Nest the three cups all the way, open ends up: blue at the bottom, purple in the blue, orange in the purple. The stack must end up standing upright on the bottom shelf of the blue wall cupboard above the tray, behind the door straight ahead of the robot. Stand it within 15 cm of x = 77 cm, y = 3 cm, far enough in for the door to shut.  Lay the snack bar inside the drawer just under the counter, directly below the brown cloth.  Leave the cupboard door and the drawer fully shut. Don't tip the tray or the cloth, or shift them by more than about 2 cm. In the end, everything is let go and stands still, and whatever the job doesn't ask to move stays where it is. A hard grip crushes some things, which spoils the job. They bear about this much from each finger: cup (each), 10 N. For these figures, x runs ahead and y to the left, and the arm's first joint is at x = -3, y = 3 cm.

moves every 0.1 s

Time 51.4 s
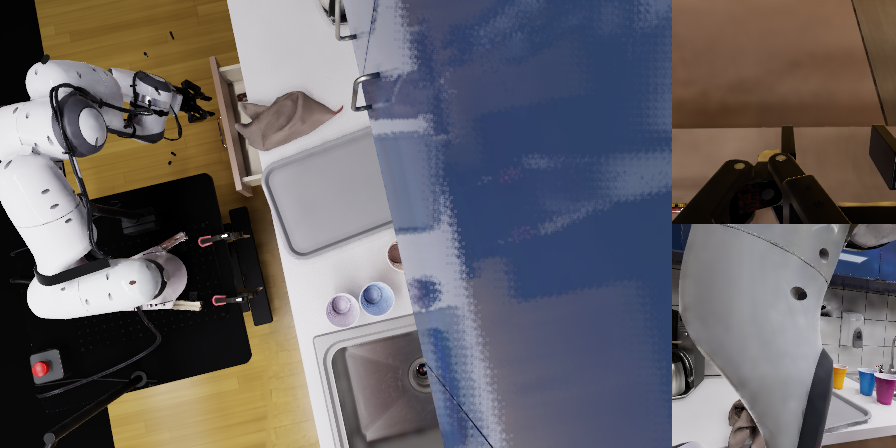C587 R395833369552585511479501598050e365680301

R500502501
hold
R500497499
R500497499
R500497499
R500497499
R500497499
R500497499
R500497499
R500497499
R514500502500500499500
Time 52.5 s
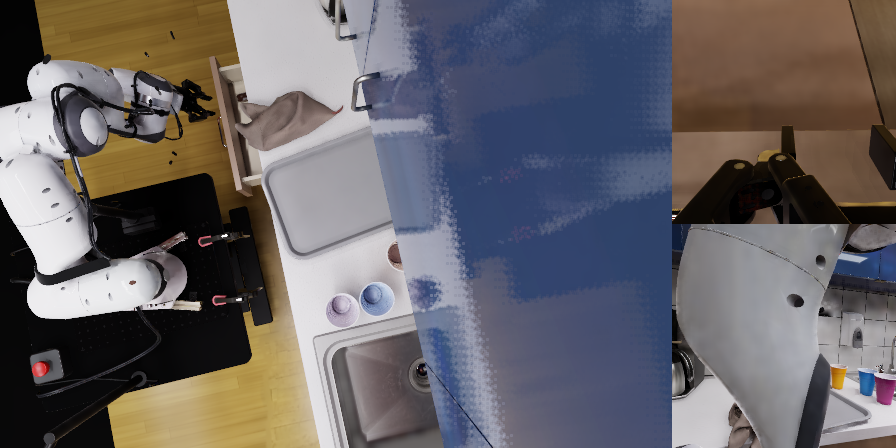C587 R395834369552585511479500598050e366681302

R529504505500500498500
R528504505
R534507507500499498500
R538510510500499498500
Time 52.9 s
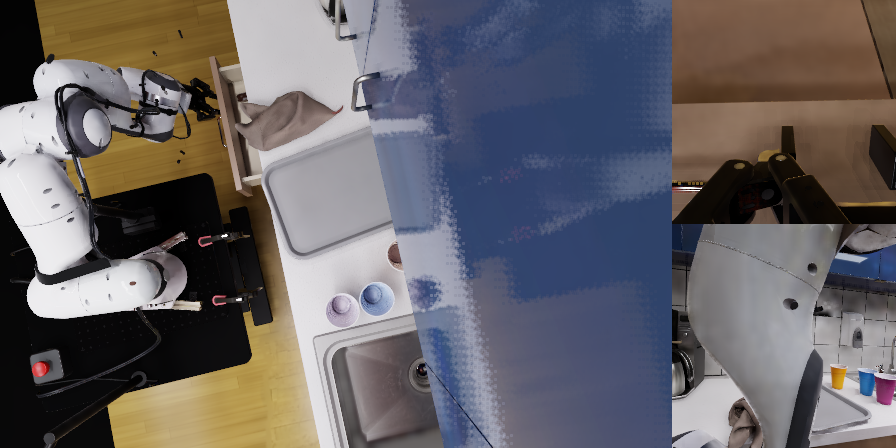C587 R404832370554583511480500598050e368681302

R535511510
R540512512500498497500
R549510514499498496500
R549510513499498496500
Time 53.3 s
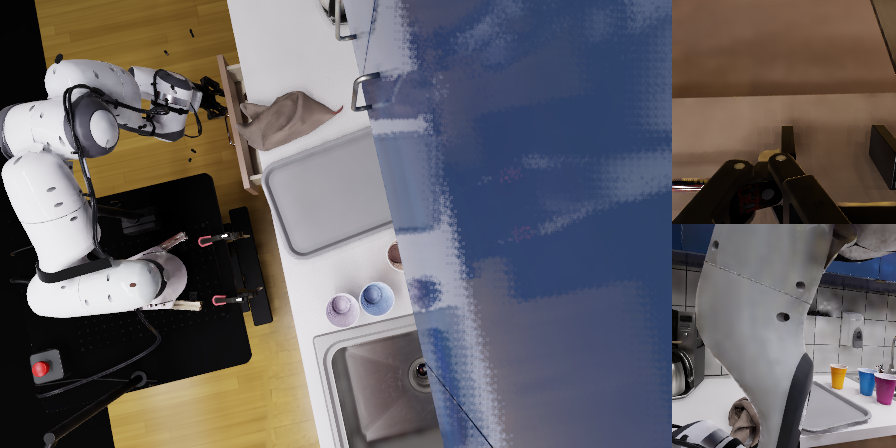C587 R413833372555582512479499598050e371683303

R554510514499499496500
R553510514499499496500
R550510514499499497500
R538510511499498497500
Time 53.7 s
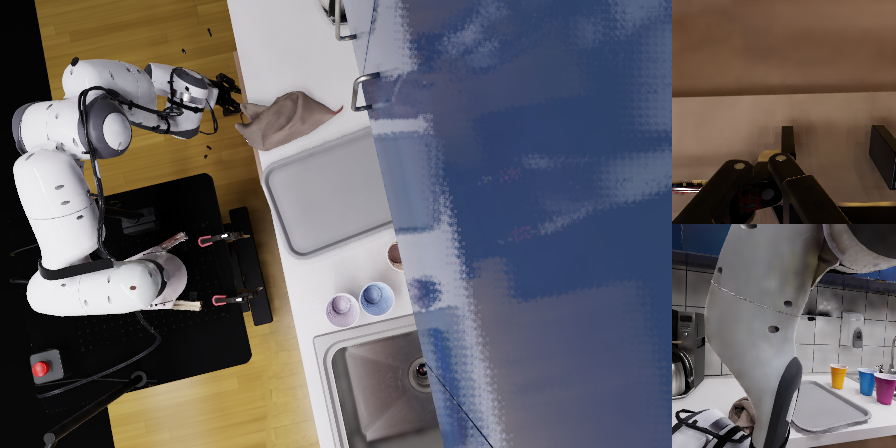C587 R425833375557581512480499598050e375686304

R532510510499498498500
R527510509499498498500
R524509508499498498500
R522509507499498498500
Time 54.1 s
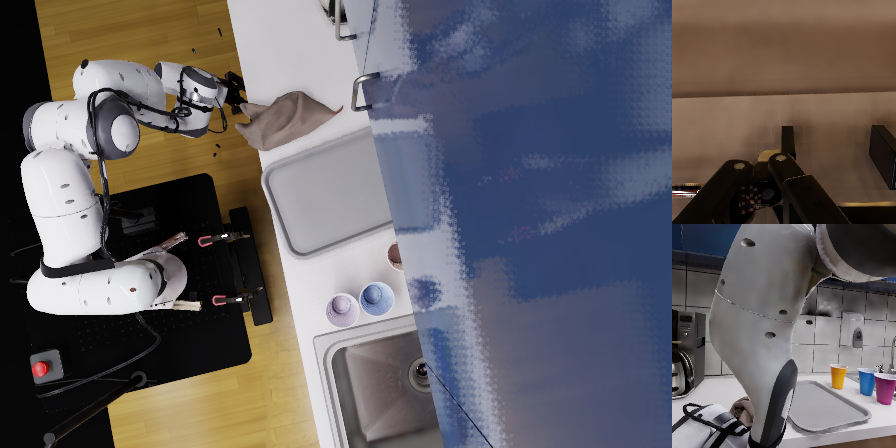C587 R432833377558580513480499598050e378688304

R521509507499498498500
R520509507499498498500
R519509507499498498500
R519509507499498498500
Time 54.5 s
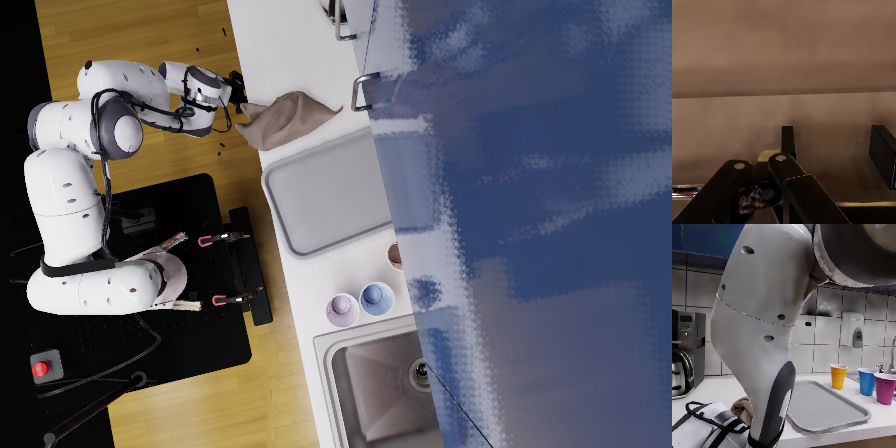C587 R435833377559580513480499598050e379689305

R519509506499498498500
R517508506
R514508505
R511508504
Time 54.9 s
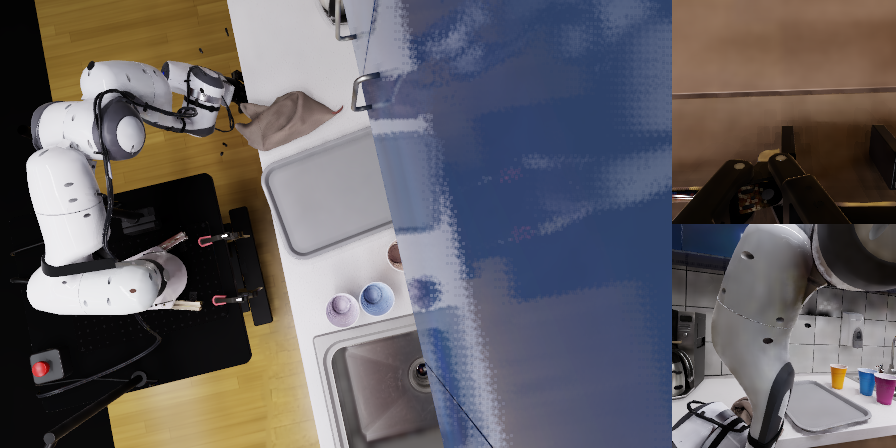C587 R437833378559579513480499598050e380690305

R511508504
R511508504
R511508504
R511507504
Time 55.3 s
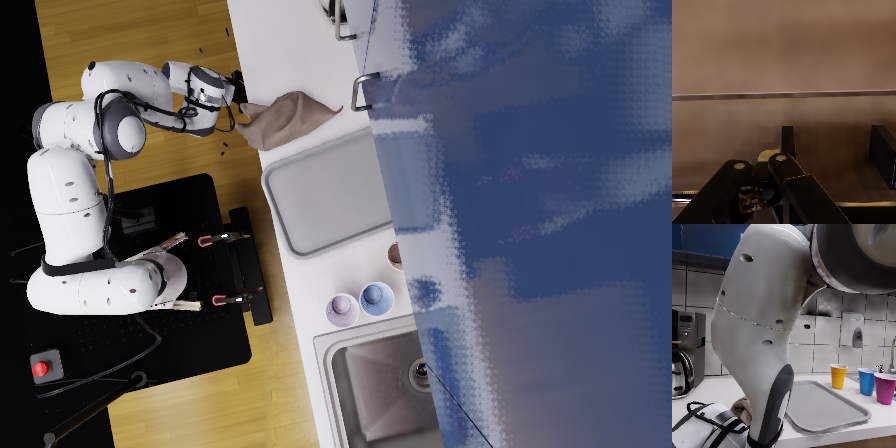C587 R437834378559579513479499598050e380691305

R511505503
R511504502
R511502502
R511502501
R511502501
R511502501
R511502501
R511502501
R511502501
R511502501
R511502501
R498496498
R484491495
R474486493
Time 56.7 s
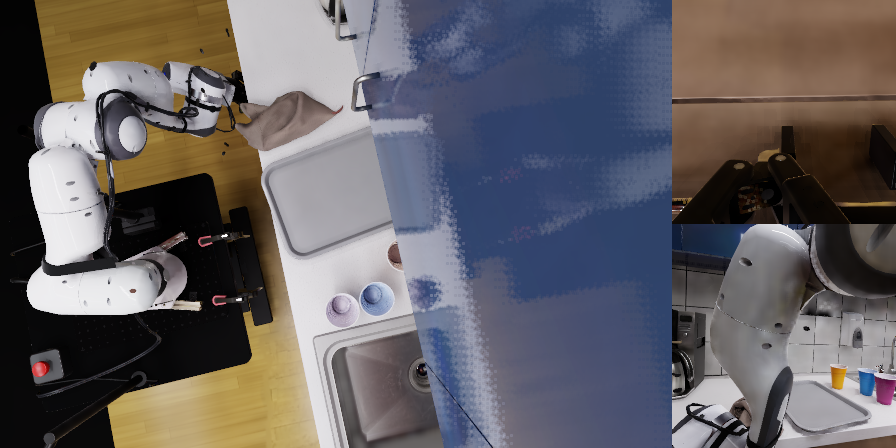C587 R436835379559579514478499598050e379691305

R458470487
R445454480
R448435474
R461444473
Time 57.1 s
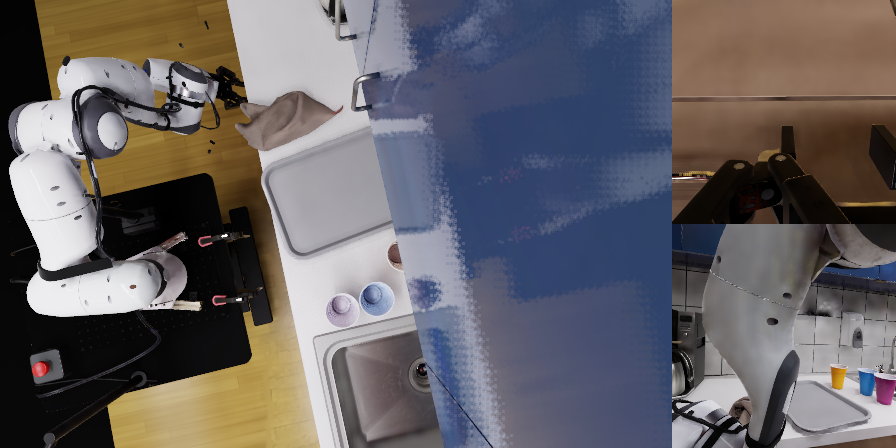C587 R425826379559579516476499597050e374683302

R469437469498503500500
R475432468498503504500
R475424468499503508500
R478439471498502507537
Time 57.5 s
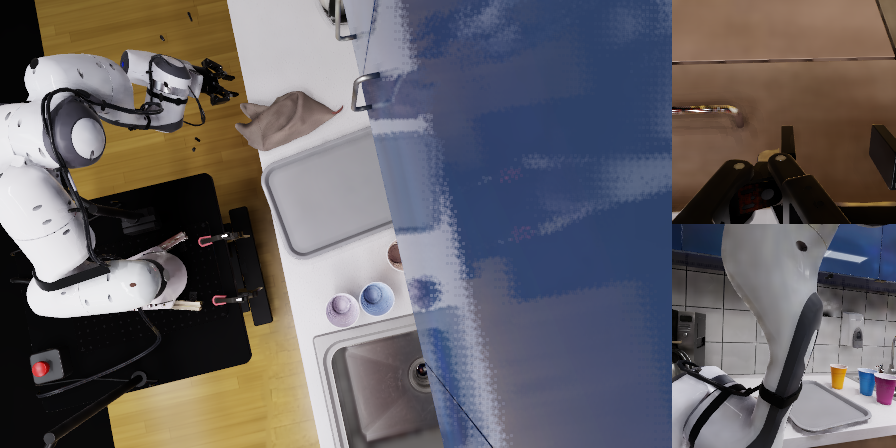C587 R420808377558580517476496597051e373668295

R477439475499502513537
R476440477499501519535
R476443483500501525525
R477445488502499528515
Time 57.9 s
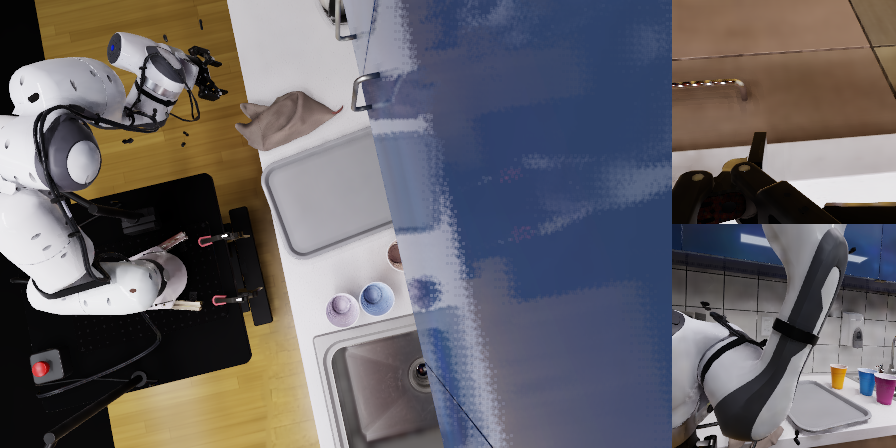C587 R416792376543588518479491597084e379654284

R479452491503498529506
R479459493503498529500
R478467495504498529500
R478472497504498528500
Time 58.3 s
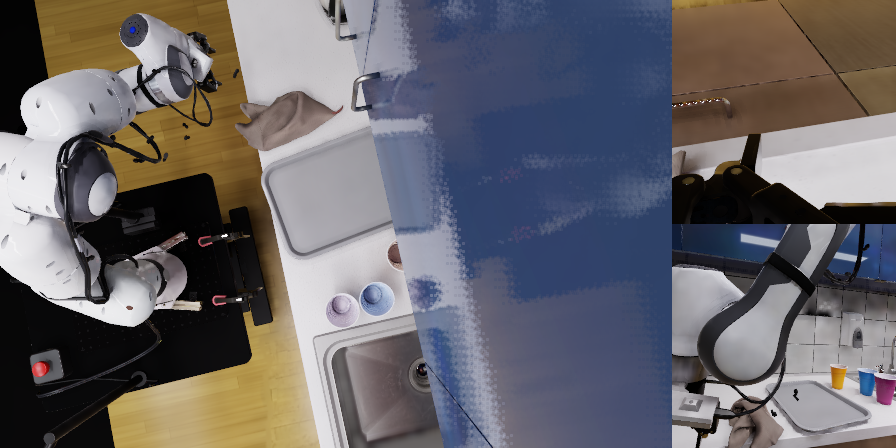C587 R415779378516596522484481597087e390647273

R479476499504497528500
R479478501504497528500
R481479499504497528500
R482479498503496528500
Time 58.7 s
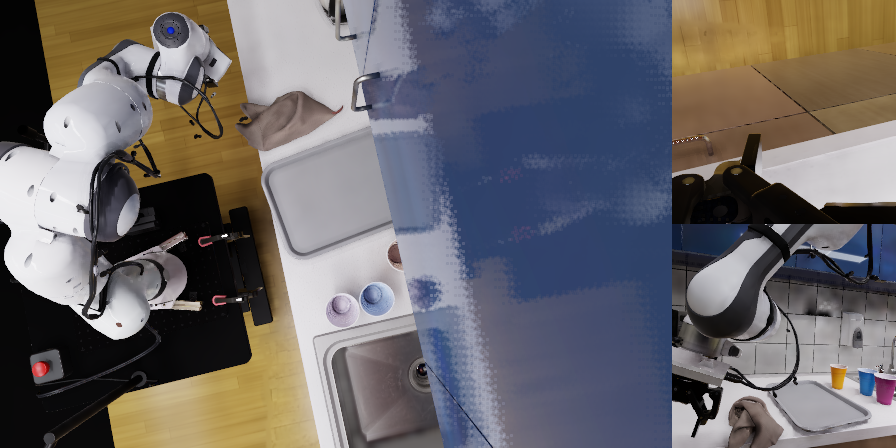C587 R414772379490595529489470595087e399646267

R486476492504494528500
R490475488506493529500
R496475478507492524500
R500476471507491520500
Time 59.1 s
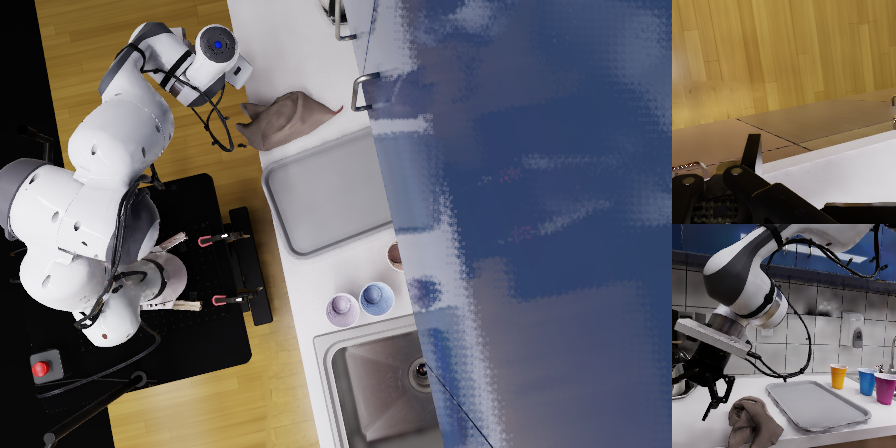C587 R418765375468588534493462592087e407645259

R500477466507490516500
R492483473504492512500
R491484469504492508500
R491484464504492505500
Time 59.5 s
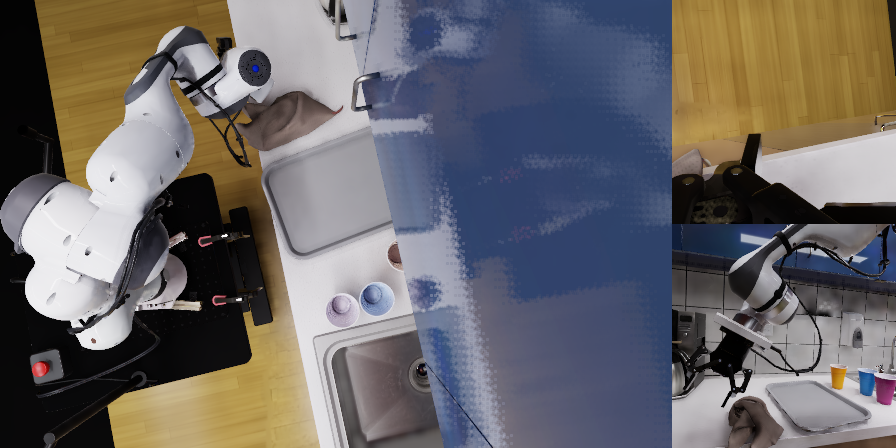C587 R424761368457582538491454589087e411644252

R494481457504492504500
R493483461503493503500
R495484459502493501500
R496485457503493499500
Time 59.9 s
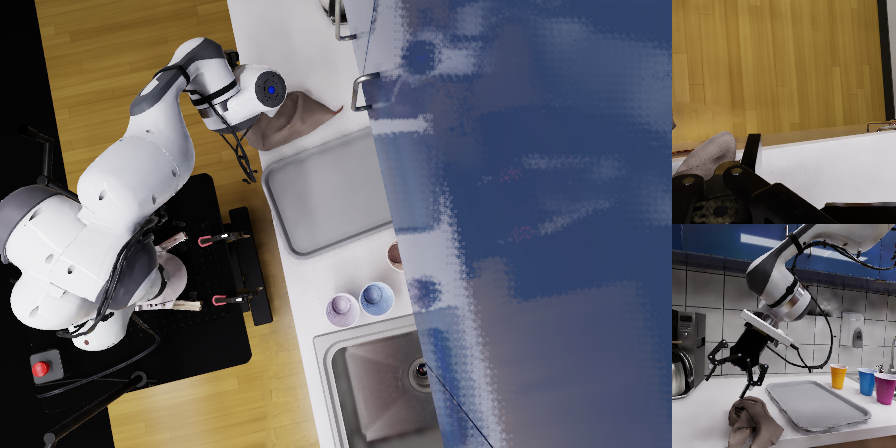C587 R429758358454579539486450585087e408641246

R496485455503493499500
R494486461503494499500
R493487464502495499500
R490489469502495499500
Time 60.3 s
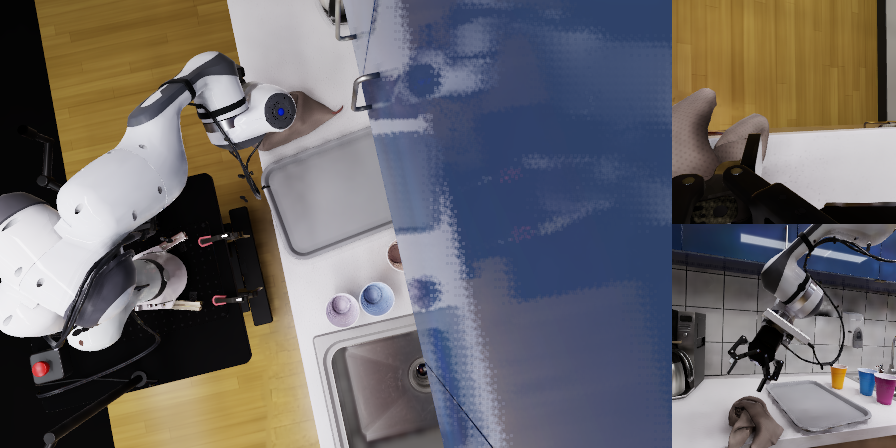C587 R434755348454579541481447582087e403638243

R489490473502495499500
R488491476501496499500
R488491479501496500500
R487492482501497500500
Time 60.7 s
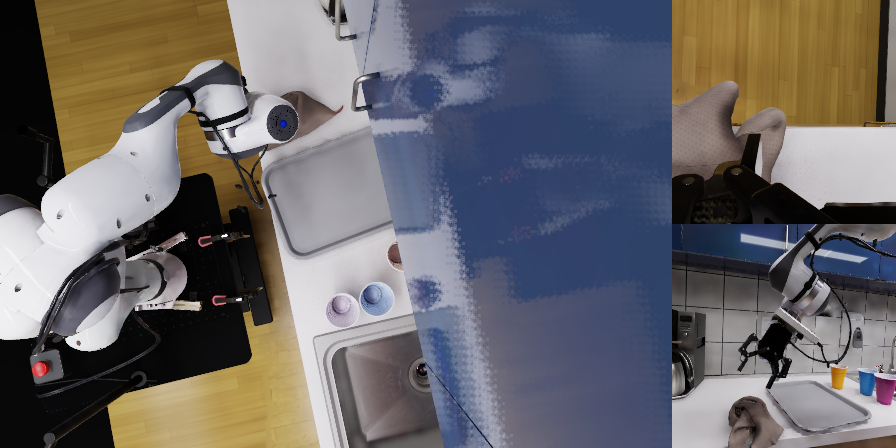C587 R437754343455580541477446581087e399636241

R487492485
R486493486501498501500
R486493487
R486493487501497501500
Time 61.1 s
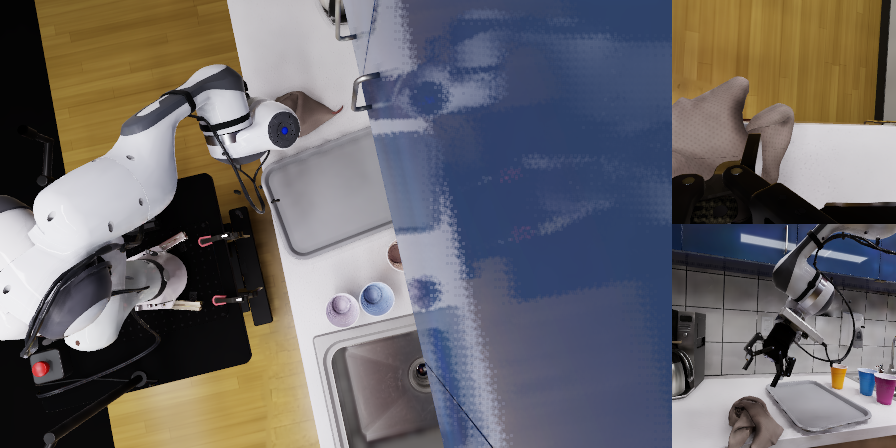C587 R438753340456580541475445580087e397635241

R485493489
R484493492
R483494494
R482494496
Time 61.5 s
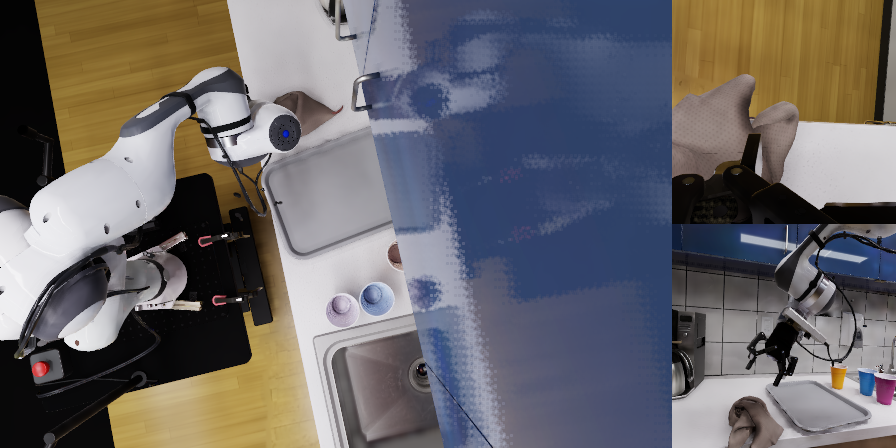C587 R438753338456580541474445579087e396635241

R482495496
R485495496
R490497497
R494498499
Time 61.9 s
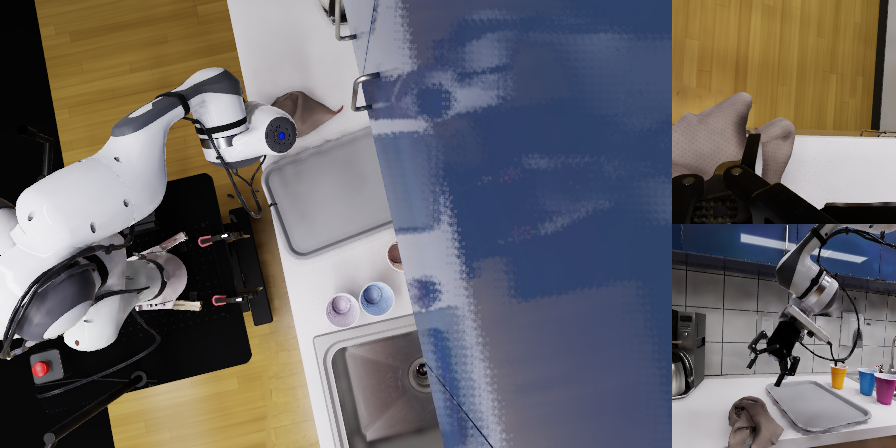C587 R435752337454579541474444579087e392634241

R497500501
R499500502
R500501502
R501501502
R501501502
R501501502
R501501502
R501501502
R501501502
R501501502
R508498489502499499500
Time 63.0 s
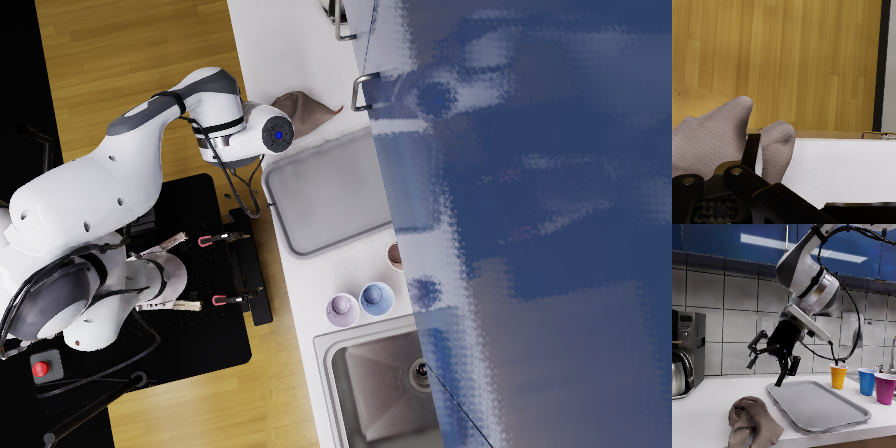C587 R434751337454579540473444579087e391633241

R516496476504497496500
R522493464505495494500
R518493465504496495500
R517491461504496493500
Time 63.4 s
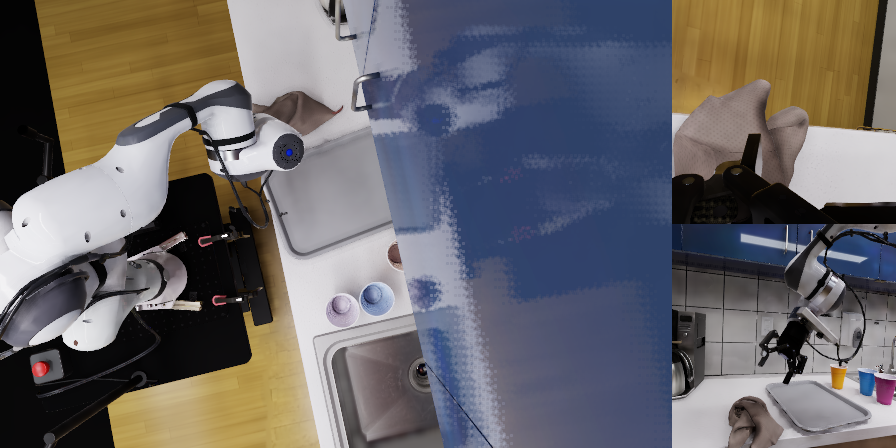C587 R440751330455578543469441575087e390633240

R516490458504495492500
R517490453504495490500
R513491460503496492500
R513491459503496491500
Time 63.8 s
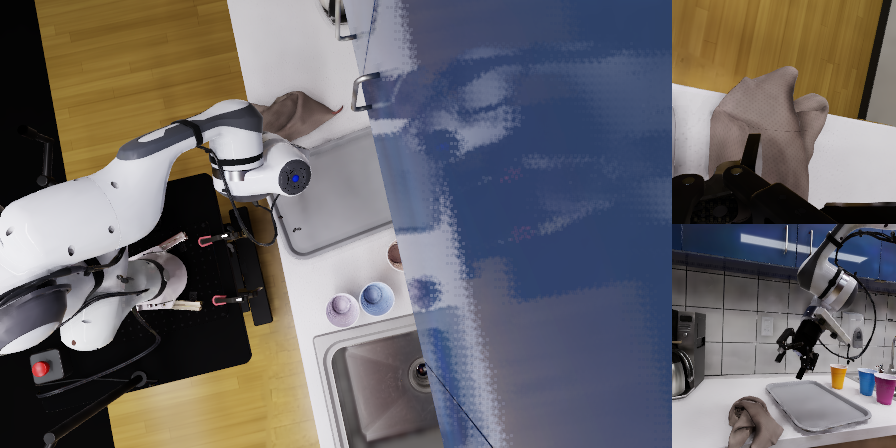C587 R446749319459579545462440570087e386632238

R514491458503495491500
R517490454504495490500
R513491461503496492500
R513492460503496491500
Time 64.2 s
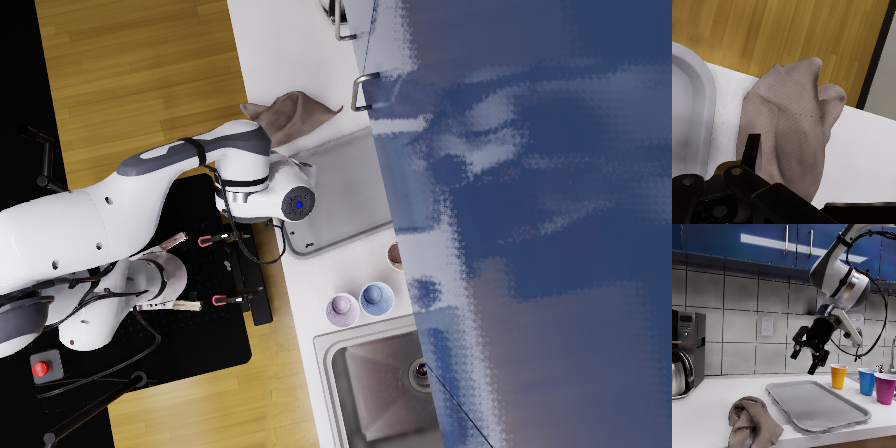C587 R452747309463580548454440565087e382631237

R514492459504495490500
R516492454504494489500
R512493461503495491500
R512493460503495491500
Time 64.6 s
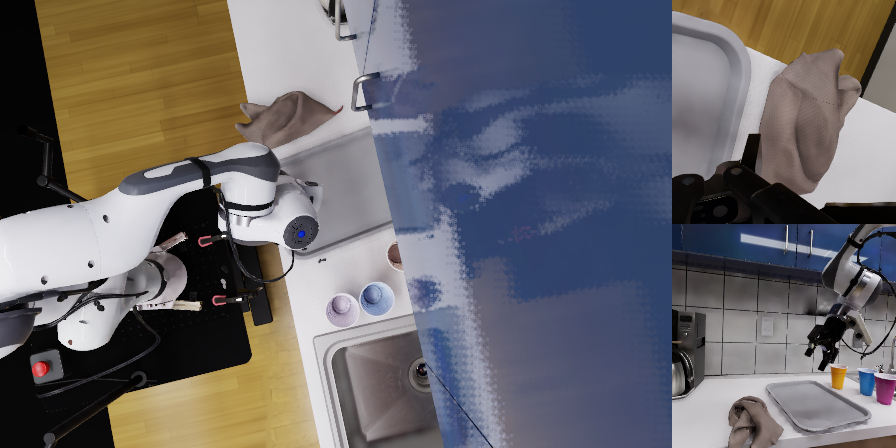C587 R458746298469580551446441560087e380631236

R513494458503495490500
R515493453504494489500
R511494460502495492500
R511494459502495491500
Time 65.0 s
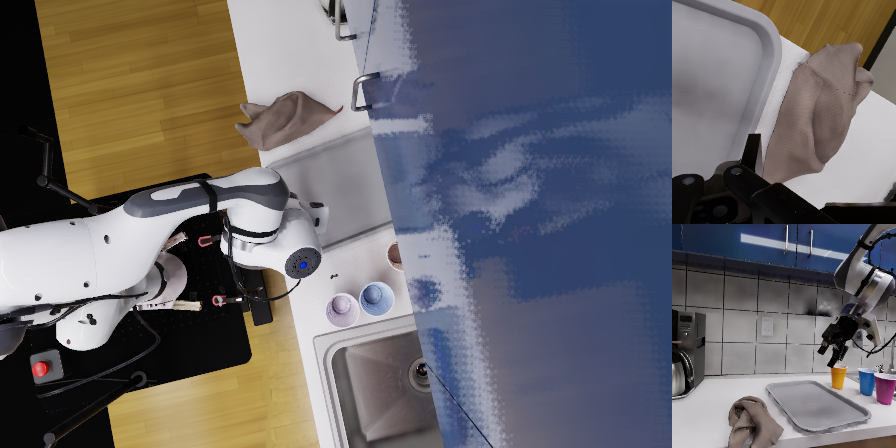C587 R464744288474580555439443555087e379631235

R512495457502494491500
R514495452502493489500
R510496459501494492500
R510496458502495491500
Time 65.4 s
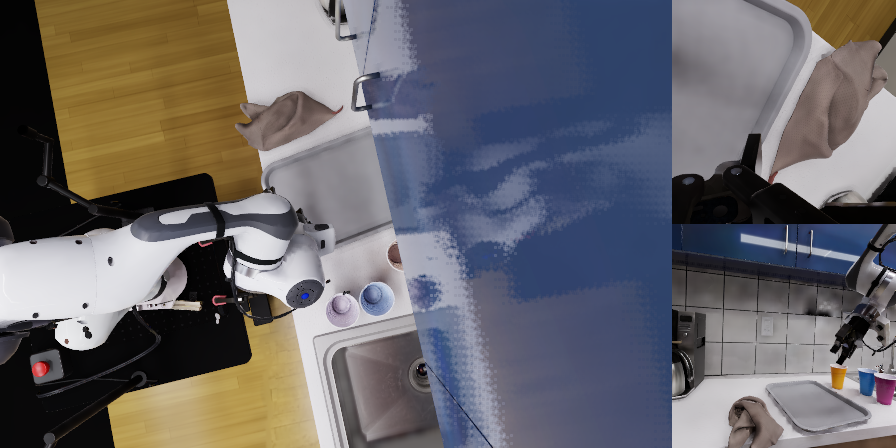C587 R469743278479579558432446549087e379631233

R512496457502494491500
R514496453503494490500
R511496461502495492500
R513497460502494492500
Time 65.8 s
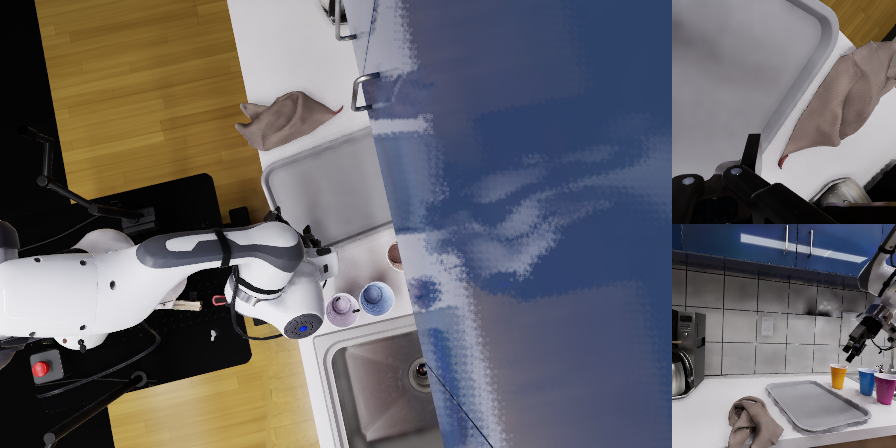C587 R474742266486578561425451545087e380631231

R515497459502494491500
R518498455503493490500
R515499462502494493500
R516501460503495493500
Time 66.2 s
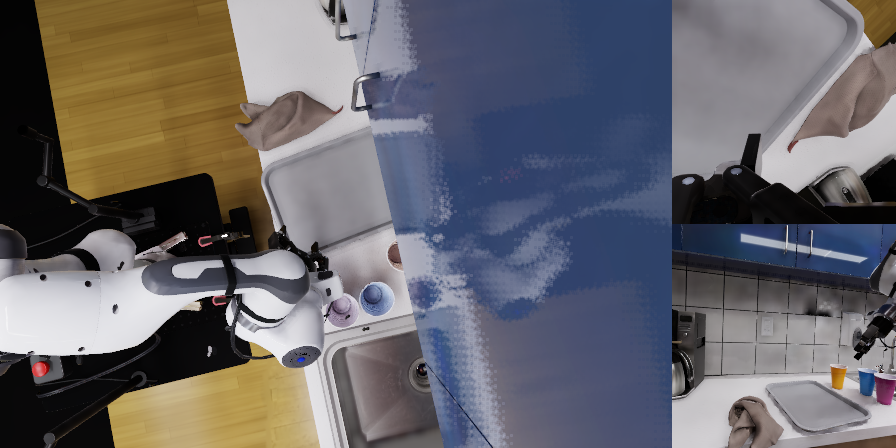C587 R479741256492577564419457541087e381631229

R518502459503494492500
R520502455504494491500
R516502462503495493500
R516503461503495493500
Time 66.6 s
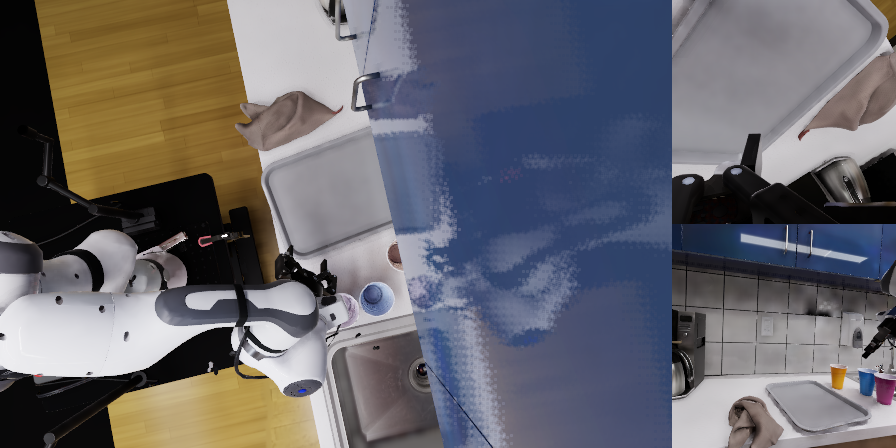C587 R484741245497575567414464537087e385631225

R517504460503495492500
R520504456504495491500
R516504463504496493500
R517505462504496493500
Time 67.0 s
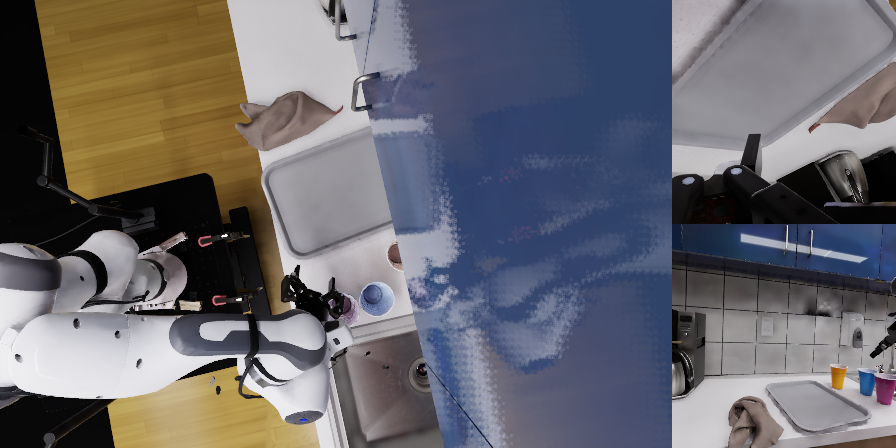C587 R489742234502572569411470534087e390632221

R518506461505497492500
R520507457506497490500
R517506465505498492500
R517508464505499491500
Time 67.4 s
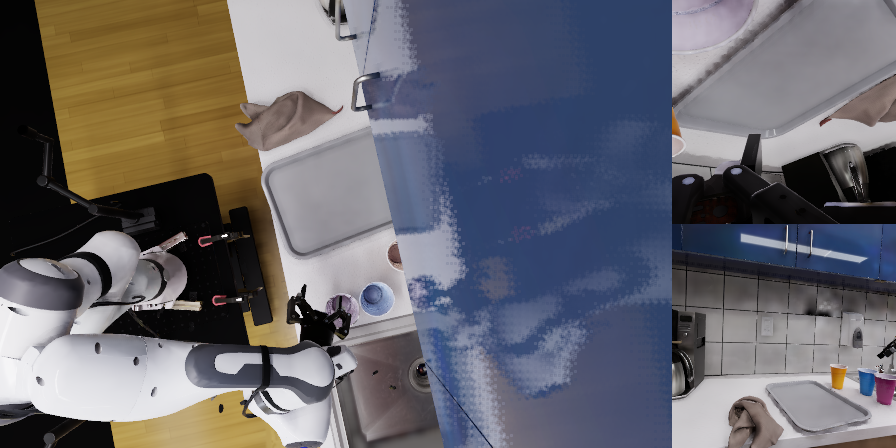C587 R493743222507569572408477531087e395634216

R518510463506499491500
R517510464506499491500
R516514460506500490500
R516518458507501489500
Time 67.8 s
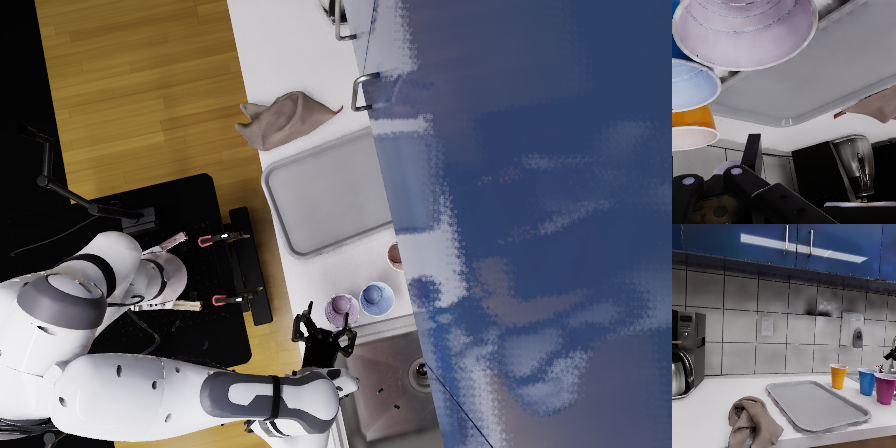C587 R498746212515565575406485531087e401636211

R514518461506502490500
R511525462506504490500
R508528466506505490500
R505529470506505490500
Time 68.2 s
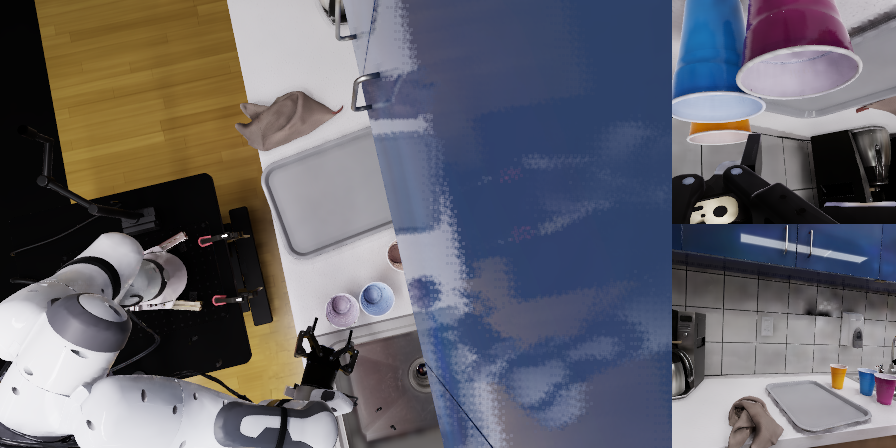C587 R500752201525558577407493536087e406640205

R503522478504503493500
R501521485503504495500
R500518490502504496500
R499517493502504496500
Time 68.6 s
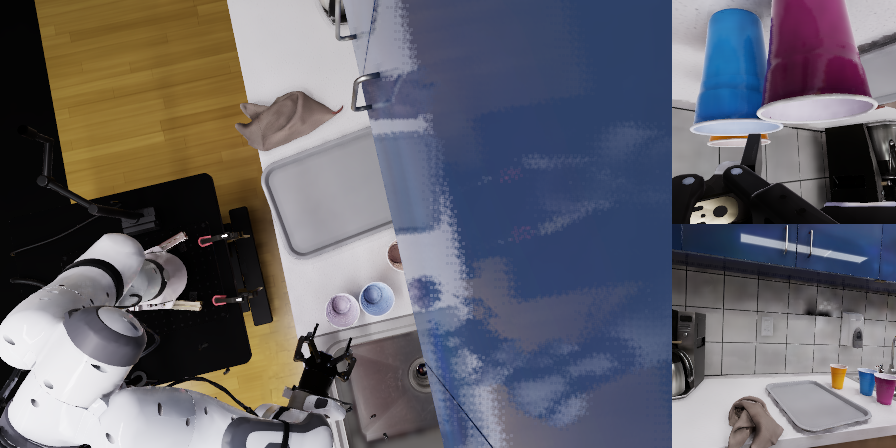C587 R501758197532553578408497540087e409643201

R497518493501504497500
R495518493501504497500
R495517494500504498500
R495516494499504498500
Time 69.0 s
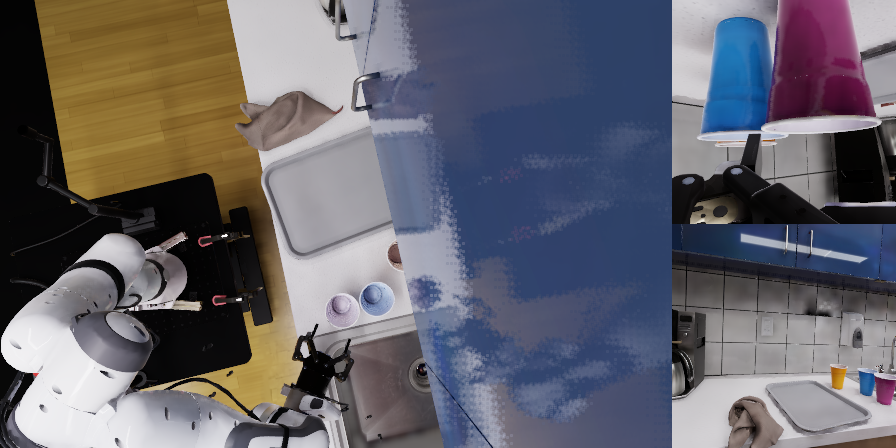C587 R500761196536550579410498543087e410644199

R495516494499504498500
R495516494499504498500
R495514495499503499500
R496512495
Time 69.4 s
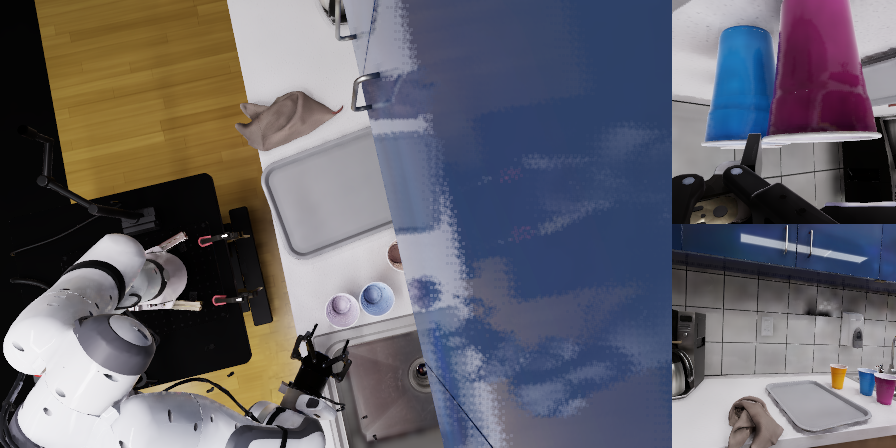C587 R500764195539548578411499545087e411645198

R497509496
R497507497
R498507497
R497507497
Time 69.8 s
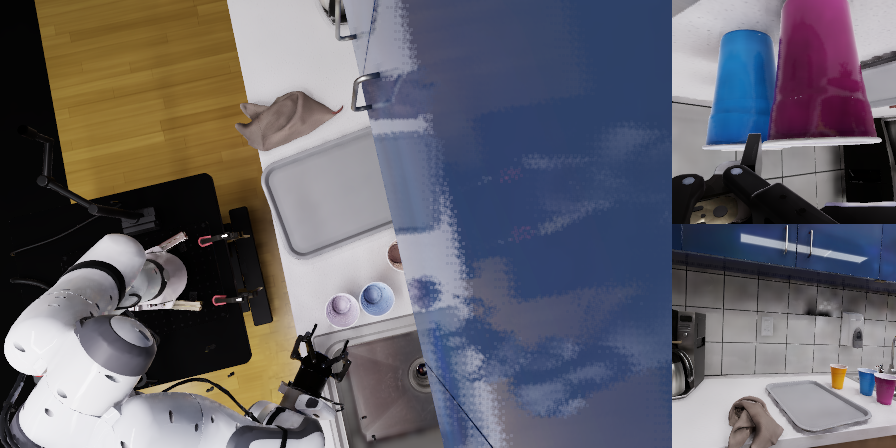C587 R499765195540549578411499546087e411645198

R497506498
R498504499
R499502499
hold
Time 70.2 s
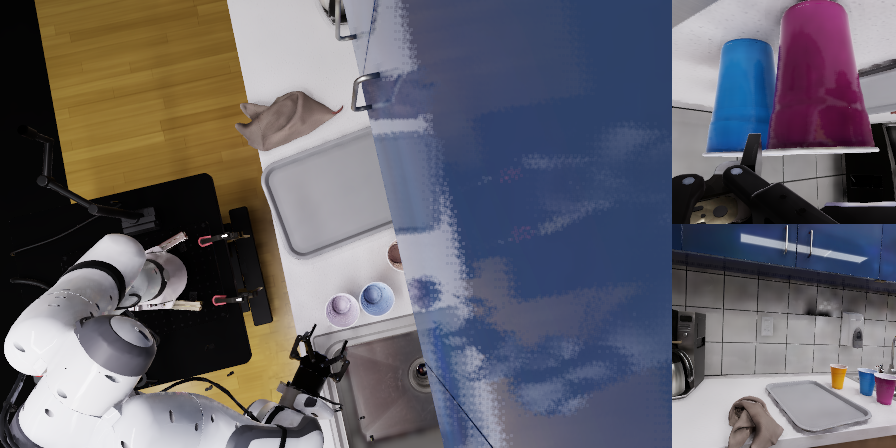C587 R499766194540550577411500546087e411645198

hold
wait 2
R503513506
R506527511
R506527512
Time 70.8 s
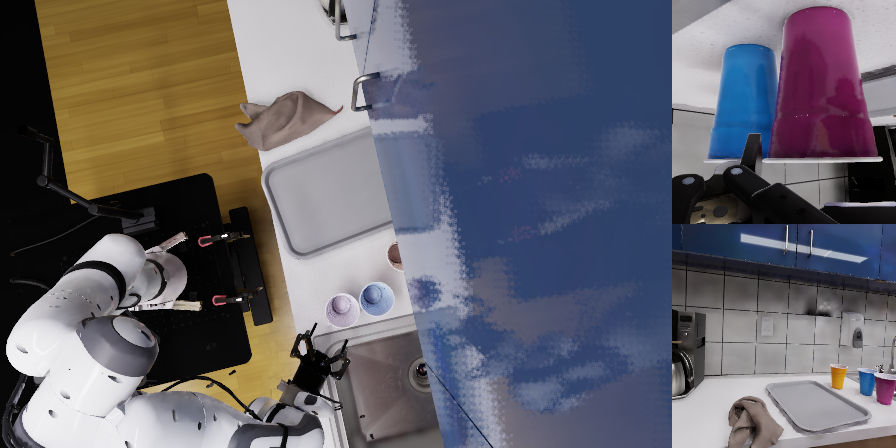C587 R499769195541550577412500547087e412646197

R509531517
R512531520
R515524524
R517517527
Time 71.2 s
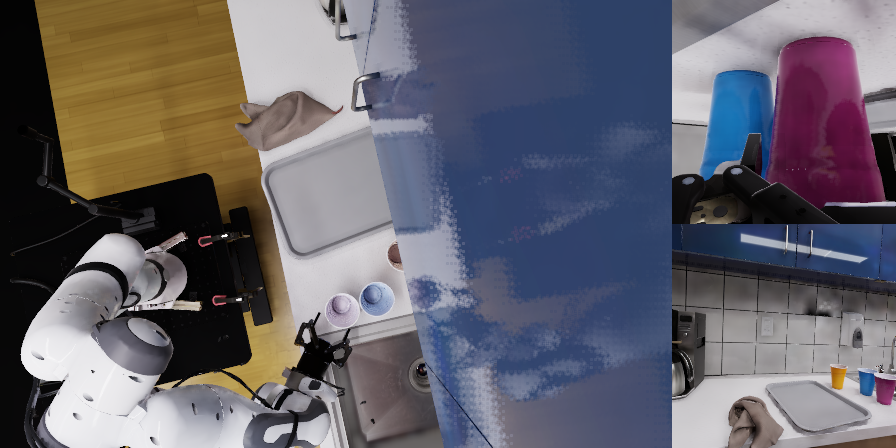C587 R501777201541549577412499547087e417650196

R518510526
R517505525
R513503516
R508502509
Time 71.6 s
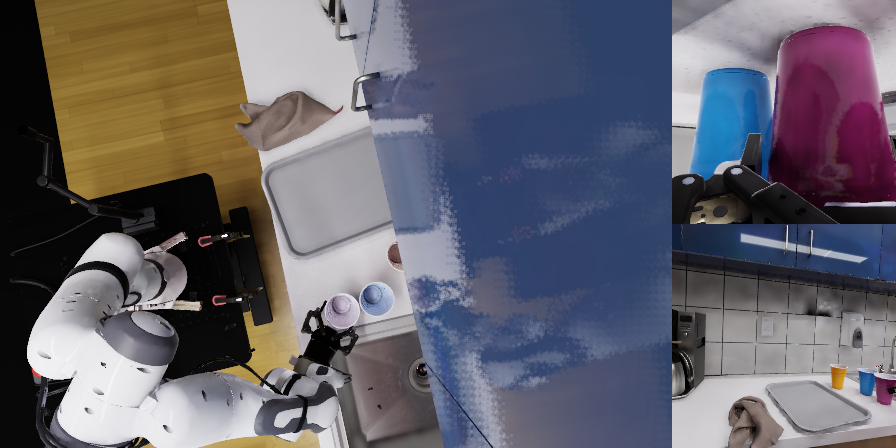C587 R505779208540550577411500546087e419651198

R505489503499500500495
R503476500500500500495
R503461500
R501449501
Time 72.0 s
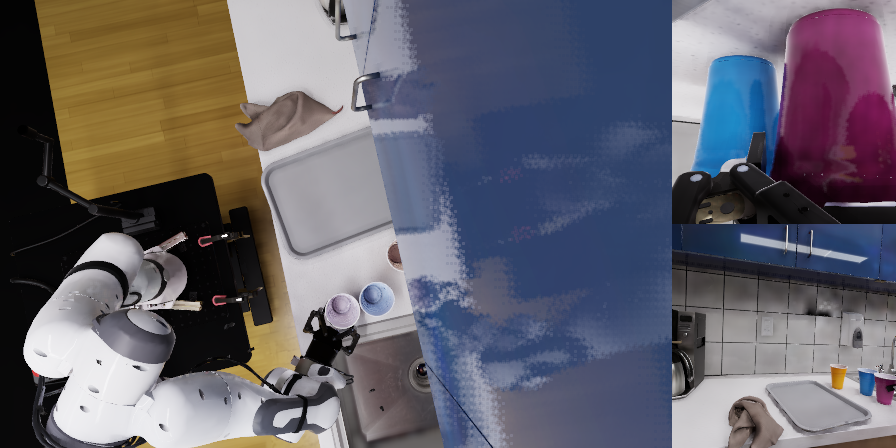C587 R507775208541550576412502547082e417649199

R494438506502503501500
R486432511504504501500
R479427517507509501500
R475423519509513500500
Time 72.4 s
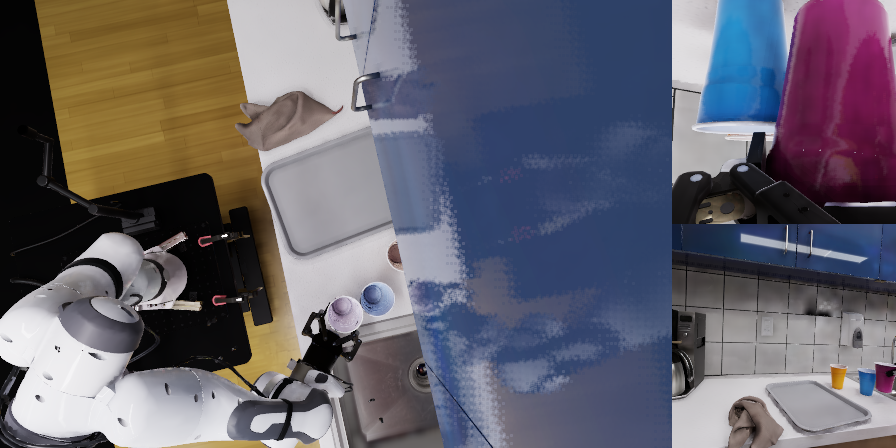C587 R507759209547548574415501552082e408641205

R482425518509518500500
R490428517507521500500
R507444511503522501500
R518460508500521503500
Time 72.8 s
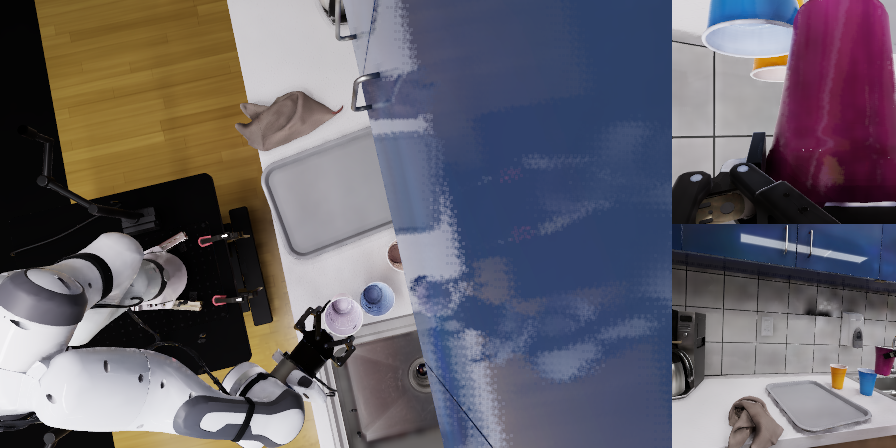C587 R508741210562543565428500569082e393634215

R521474507499516504500
R522486506499512504500
R521493502499509504500
R520496500499507503500
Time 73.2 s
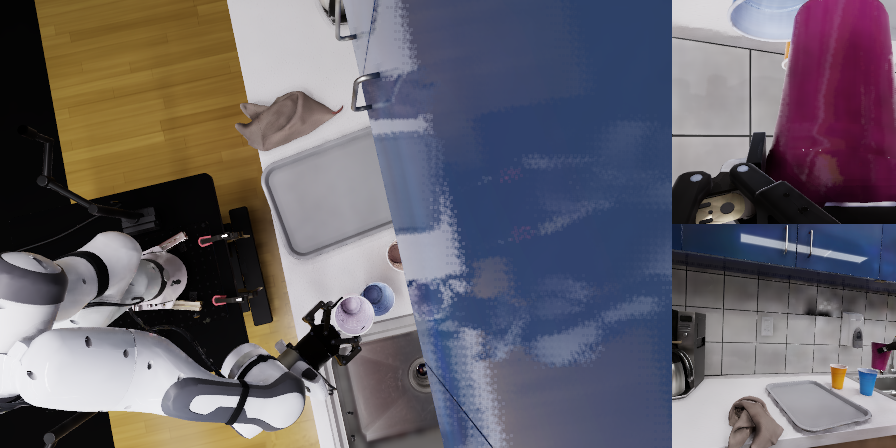C587 R513738211569547555437500578082e389632219

R520496499499506503500
R520495499500504502500
R520496500500503502500
R520497500501503502500
